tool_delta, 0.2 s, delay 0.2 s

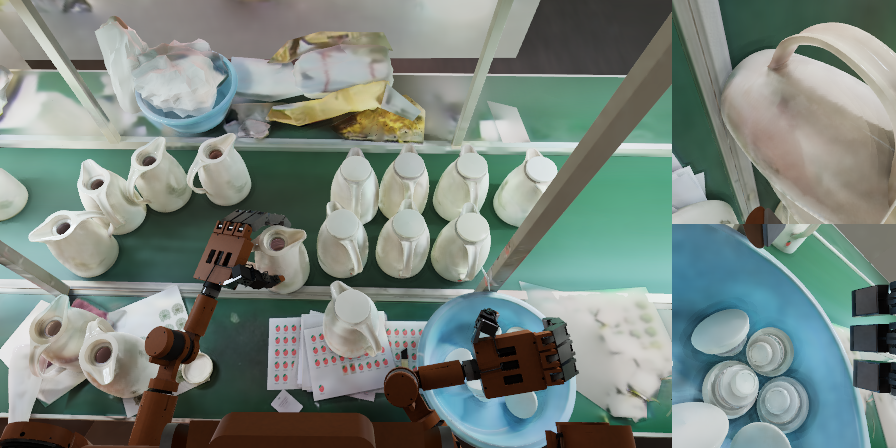R 392 1072 292, 1 84 55, -78 -34 53, 87, tips -131 -40 142, -190 -138 129, -168 -169 126, -142 -194 113. L -183 1124 471, 52 84 -15, -31 35 88, 114, tips -131 43 141, -208 171 110, -182 201 110, -153 225 98. Camera 1271, -1 88 47, 100 2 0

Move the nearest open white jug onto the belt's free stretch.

R500500500500500500499t500501500i500500500r499500500 L503505508517486502499t500500500i499500499m501499501r499501499
